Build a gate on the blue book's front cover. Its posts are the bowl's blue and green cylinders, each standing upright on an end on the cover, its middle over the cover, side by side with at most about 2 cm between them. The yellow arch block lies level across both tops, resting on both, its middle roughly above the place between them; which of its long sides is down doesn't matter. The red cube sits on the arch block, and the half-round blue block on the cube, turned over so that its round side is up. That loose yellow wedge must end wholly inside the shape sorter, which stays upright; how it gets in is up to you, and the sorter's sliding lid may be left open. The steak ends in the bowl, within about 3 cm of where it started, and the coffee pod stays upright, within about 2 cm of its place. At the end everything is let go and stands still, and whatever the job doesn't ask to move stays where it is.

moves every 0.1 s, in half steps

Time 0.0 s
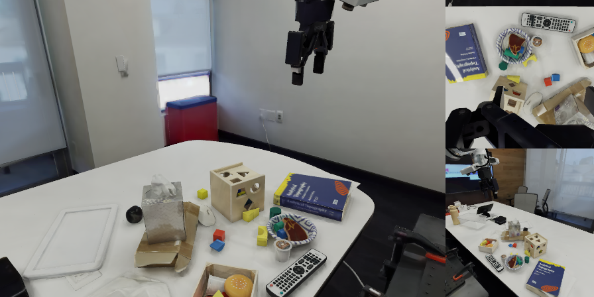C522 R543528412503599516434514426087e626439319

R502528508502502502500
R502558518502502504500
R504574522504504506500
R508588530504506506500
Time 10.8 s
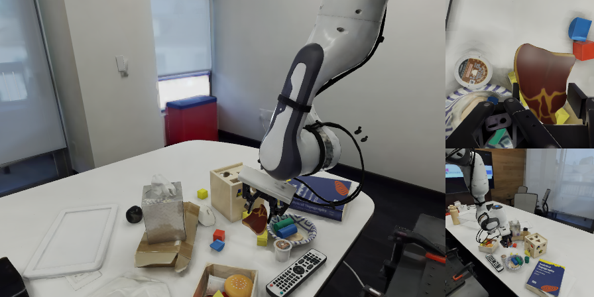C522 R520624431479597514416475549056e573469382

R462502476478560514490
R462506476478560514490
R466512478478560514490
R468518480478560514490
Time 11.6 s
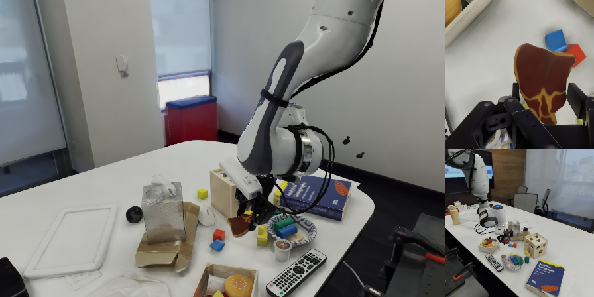C522 R510625426472596508454479587056e573472384

R480546490480562514490
R482548494482562514490
R484552494482562514490
R484556494482562514490
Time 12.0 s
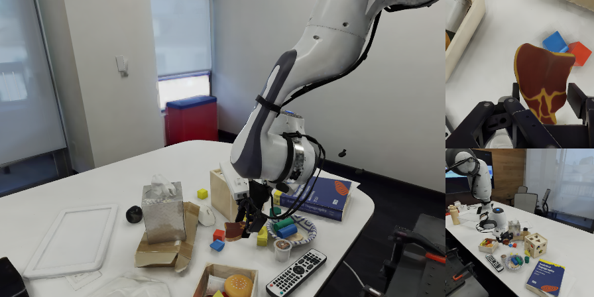C522 R508630425468595507479485597056e573478389

R484558494482562514490
R486558496482560514490
R490566496484550510490
R494568496488540508490
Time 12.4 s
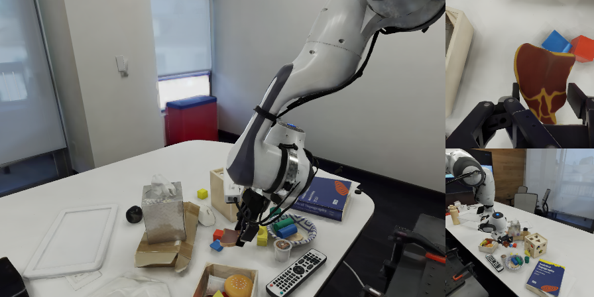C522 R506636424465593507499492600055e575485394

R496564498492530504490
R498558496496522502490
R498548496496518502490
R498540496498516502490
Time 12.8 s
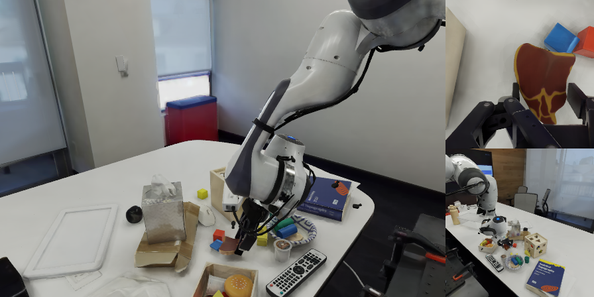C522 R505643424464593508507494600055e575493398

R500536496498514500490
R502534498498512500490
R504532496498510500490
R504532496500510500490
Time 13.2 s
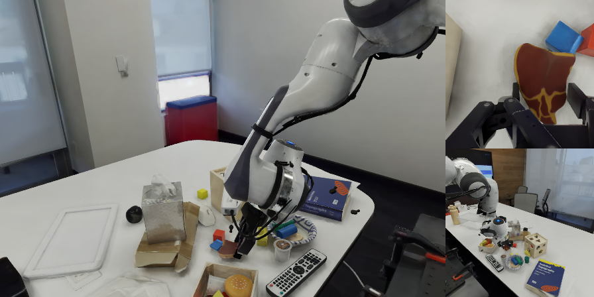C522 R505646424463593508508495600055e575496399

R506530496500510500490
R506524496500508500490
R504520494500508500490
R504514494500508500490
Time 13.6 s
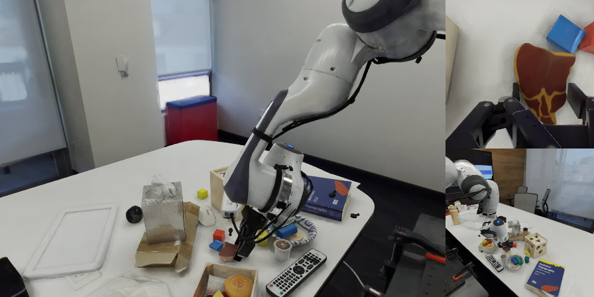C522 R505648425464593508509495599055e575498399

R504512494500506500490
R504512494500506500490
R504512494500506500490
R504508496
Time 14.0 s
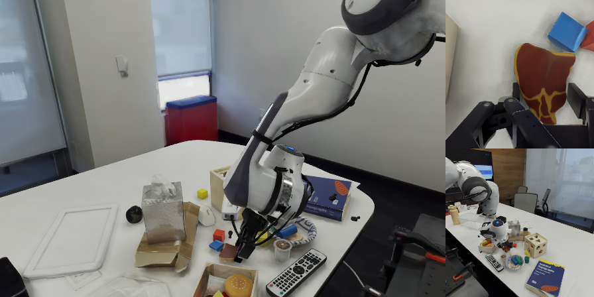C522 R505649424464593509510495599055e575499400

R502504498
hold
hold
hold
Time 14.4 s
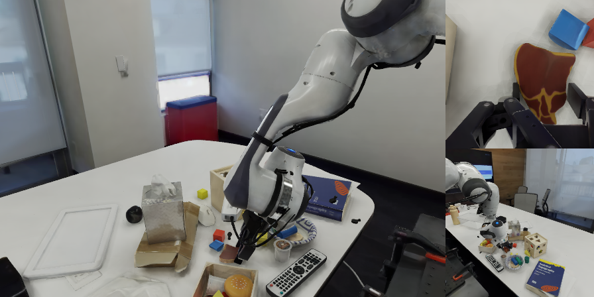C522 R505650424464593509512495599055e575500400

hold
hold
hold
R502498498500500500520
R502498498500500500520
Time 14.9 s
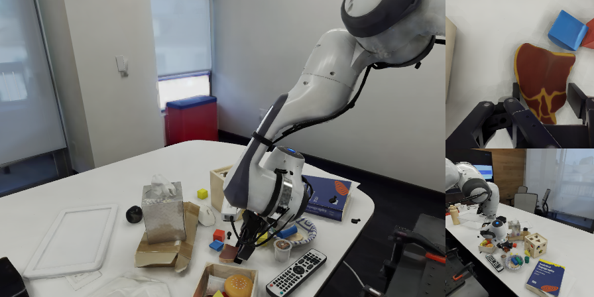C522 R505650424464593509512495599058e575500400

R502498498500500500520
R502498498500500500515
R502500498500500498506
hold
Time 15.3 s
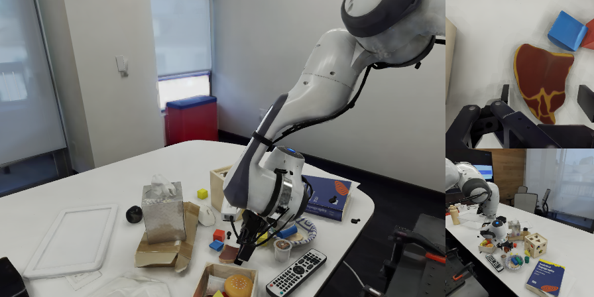C522 R505650424464593509512495599075e575500400

hold
hold
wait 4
R510468498
R516438498
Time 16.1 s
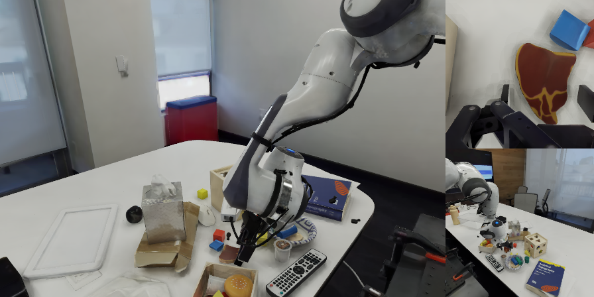C522 R505649424464593510513495599075e575499399

R526416500500496496500
R532406500500492494500
R546424502500484482500
R560448508500476472500
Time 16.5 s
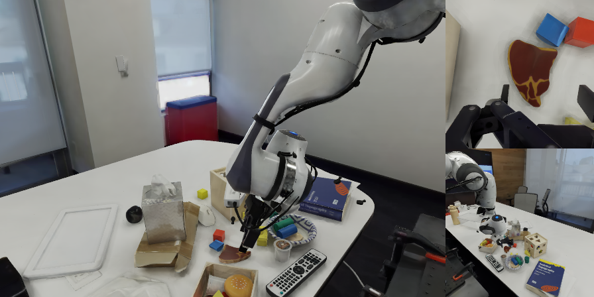C522 R510640426468594510510493599075e573488394

R566464512502468464500
R562472514504466460500
R560476512504466460500
R562484512504466460500
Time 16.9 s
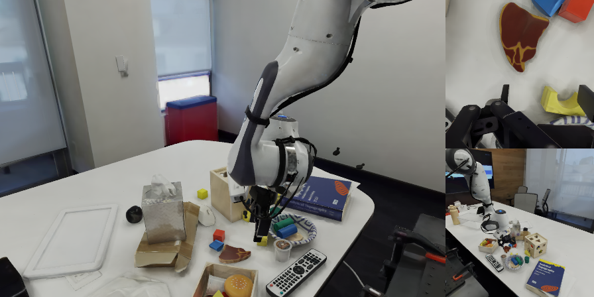C522 R518635430485598509493490599075e561478378

R568492512502466460476
R574498514502464458476
R578500518502464456478
R578502520502464456488
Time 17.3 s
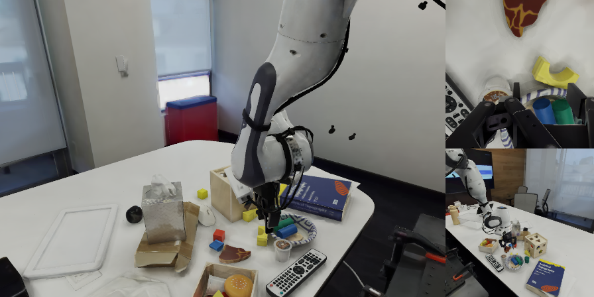C522 R527632433503599511476490597053e553477366

R576506520502464456500
R576512522504464454500
R574516522504464456500
R568520522502466458500
